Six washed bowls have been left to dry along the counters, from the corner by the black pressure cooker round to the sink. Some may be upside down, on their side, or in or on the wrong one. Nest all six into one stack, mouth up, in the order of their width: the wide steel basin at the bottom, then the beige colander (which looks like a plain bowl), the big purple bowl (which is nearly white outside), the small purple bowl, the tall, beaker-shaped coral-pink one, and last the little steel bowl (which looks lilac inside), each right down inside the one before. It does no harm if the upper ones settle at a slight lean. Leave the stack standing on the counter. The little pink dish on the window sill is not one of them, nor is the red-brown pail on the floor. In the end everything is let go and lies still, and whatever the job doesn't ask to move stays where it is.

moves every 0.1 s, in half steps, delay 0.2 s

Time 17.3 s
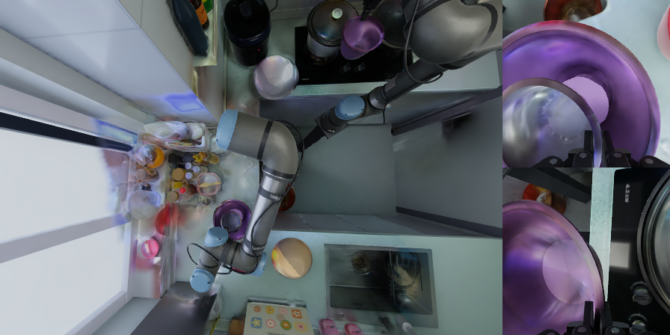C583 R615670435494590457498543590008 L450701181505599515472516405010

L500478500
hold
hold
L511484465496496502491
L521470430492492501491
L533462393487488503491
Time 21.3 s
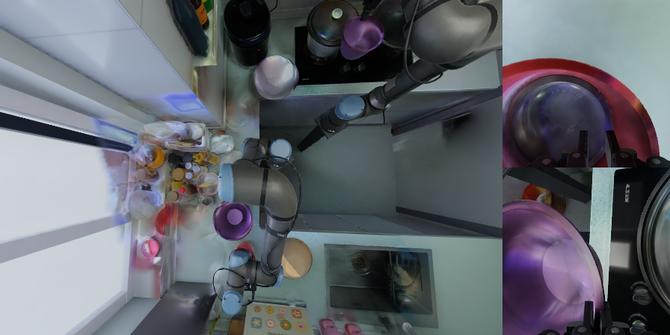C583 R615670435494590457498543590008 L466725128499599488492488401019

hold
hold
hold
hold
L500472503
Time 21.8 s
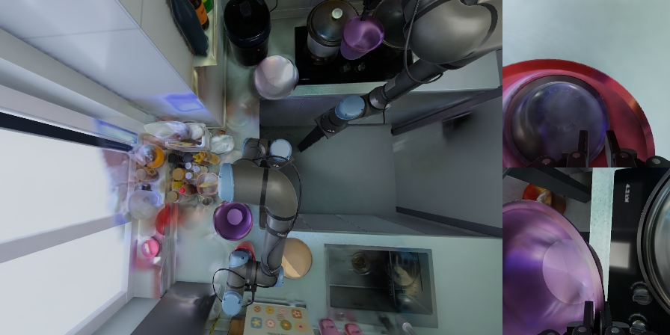C583 R615670435494590457498543590008 L466724128499599488492488401019

L501446506
L505426507500498500500
L510430503500494500500
L536446488502478501540
L561460472503464503540
L592480457506448502540
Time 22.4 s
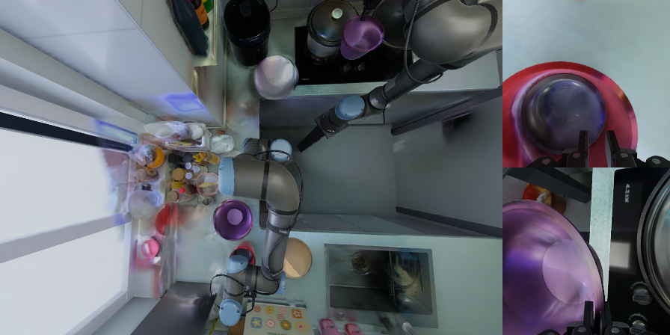C583 R615670435494590457498543590008 L468712129499599488495488401019

L606492449507440504540
L615508447509434505540
L617514446507434504532
L617528446507436504520
L615536444507436504507
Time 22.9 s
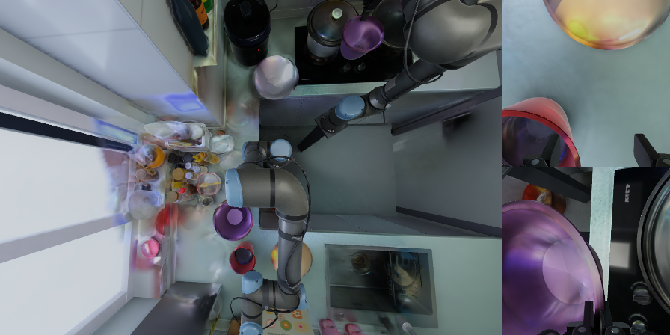C583 R615670435494590457498543590008 L489709119501600493536493407075

L618546447507434504500
L615548447506434502500
L613554450504436501500
L609558452503438503500
L580556465503454503500
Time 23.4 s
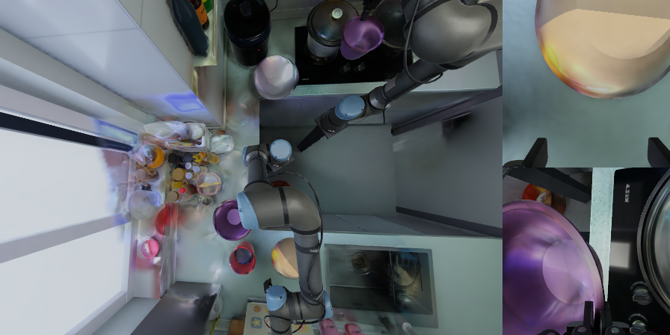C583 R615670435494590457498543590008 L515717107501600498577498437088

L553550476503470503500
L519530490502488501500
L508514494
hold
hold
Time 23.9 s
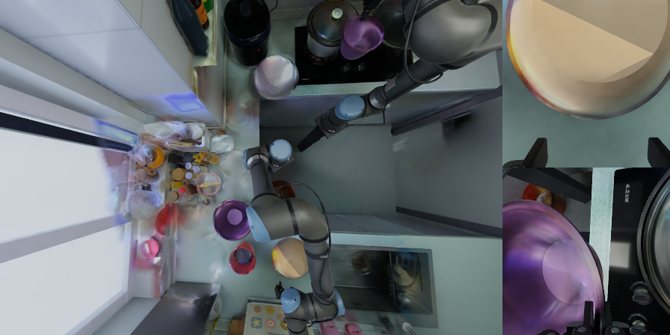C583 R615670435494590457498543590008 L530726101500600500592500460088

hold
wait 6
L503534500
L508570499500496500500
L512580507
L513562516
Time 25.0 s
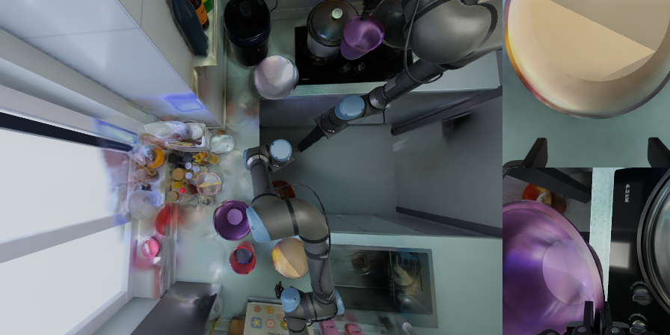C583 R615670435494590457498543590008 L530730101500600500592500461088

L513534526
L514522530
L520506539
L522500546
L526496560
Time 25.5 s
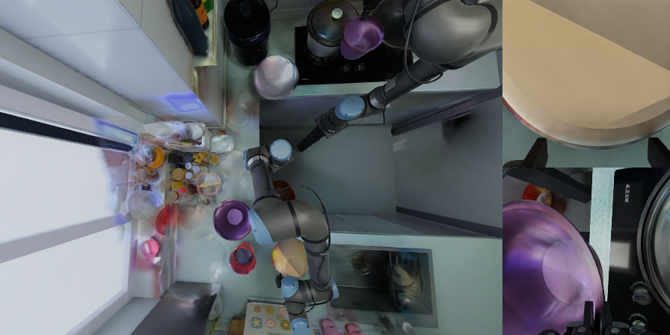C583 R615670435494590457498543590008 L532741105500600500593501462088

L528496567
L531494572
L531494572
L533496573
L533496573
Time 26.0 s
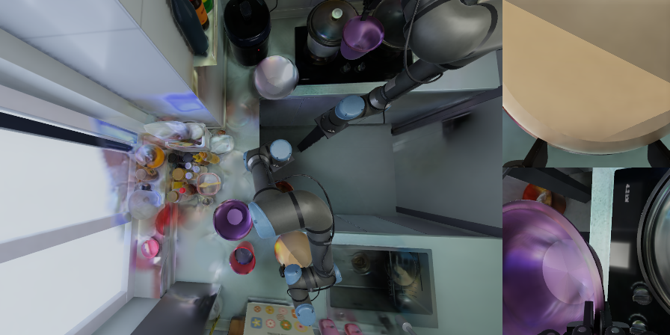C583 R615670435494590457498543590008 L538741119500600500593501462088

L528496564
L524496556
L518496541
L516498534
L510498519
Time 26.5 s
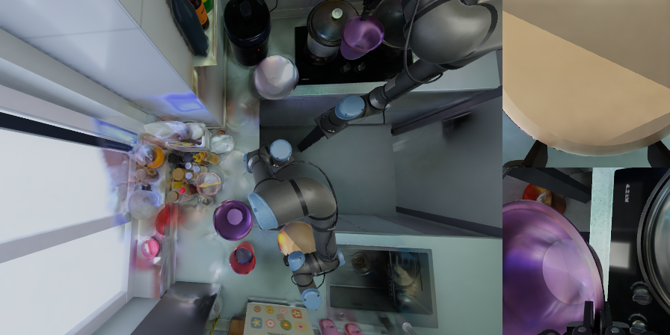C583 R615670435494590457498543590008 L544741133499600500593501462088

L505498509
L503498503
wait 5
L501472496
L497444487
L505412497507490504460
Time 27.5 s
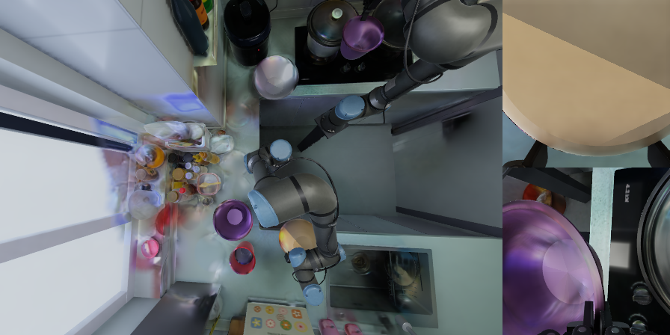C583 R615670435494590457498543590008 L545741136499600500593501462088

L512402510515482510460
L531398538526468521460
L538402554531462528460
L547424575539456532476
L548444580542456534486
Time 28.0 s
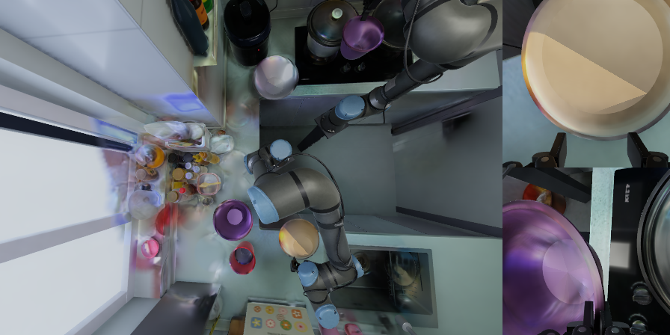C583 R615670435494590457498543590008 L547722139490599511596512475053

L550472585543456535500
L547484585542456537500
L544498585545456537500
L545504584545458537500
L542514581546458538500
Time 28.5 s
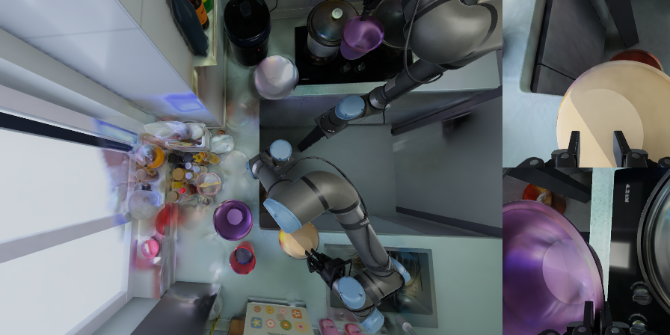C583 R615670435494590457498543590008 L558713157457584533590540517033

L542520578544460538500
L537526574545460539500
L537530572544462541500
L530536568546464542500
L525538564546464542500
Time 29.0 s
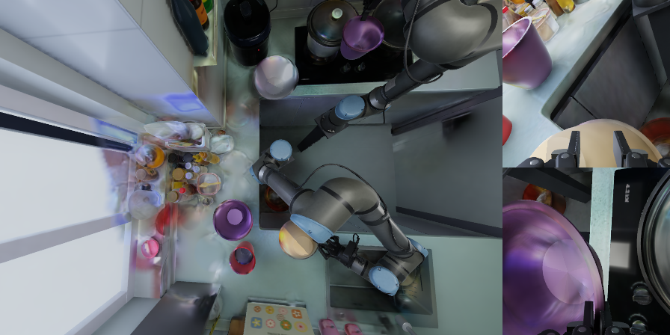C583 R615670435494590457498543590008 L567717175424552538563550559033

L517544558548466542500
L511548556550468543500
L505554551549472545500
L502556548549474548500
L498560540549476548500
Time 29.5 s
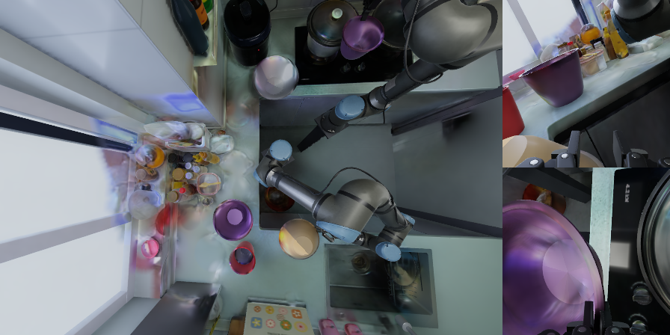C583 R615670435494590457498543590008 L571726189404510527528537589033

L497560536549476548500
L493562531548478549500
L491562526549480550500
L488562518548482552500
L484560513548484552500
